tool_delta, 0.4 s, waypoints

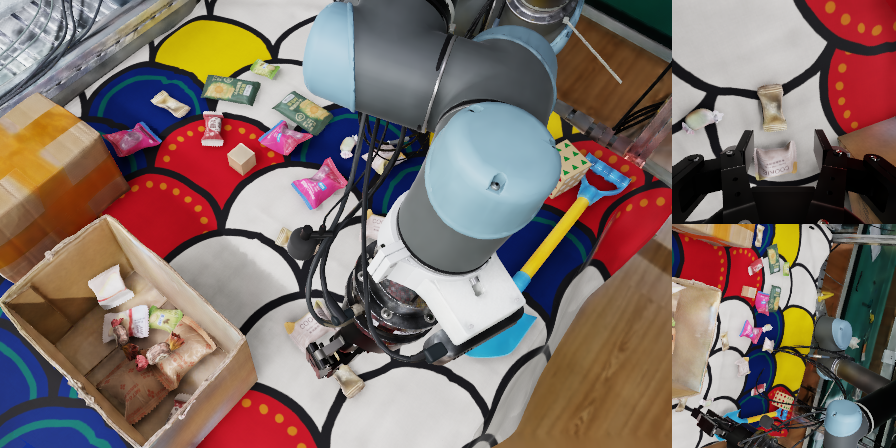R 41 652 194, -19 98 -3, -82 -18 -54, 55. Camera 744, 4 87 49, 100 -4 0

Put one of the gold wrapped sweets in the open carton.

R507485577521509491501
